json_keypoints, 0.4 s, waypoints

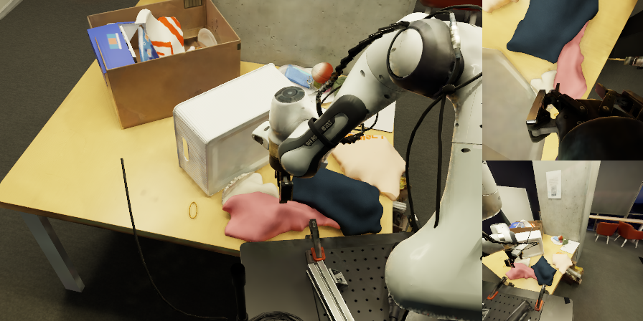R 505 205 153, 0 0 -100, -100 -4 0, 88. Camera -291 347 1153, 67 -3 -74, -4 -100 0
{"arm": {"points": [505.8, 205.6, 272.5, 559.4, 207.4, 152.3, 451.1, 202.7, 152.8]}}

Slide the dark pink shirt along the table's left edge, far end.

{"arm": {"points": [510.1, 212.2, 190.1, 563.6, 214.2, 69.8, 455.3, 209.8, 70.4]}}
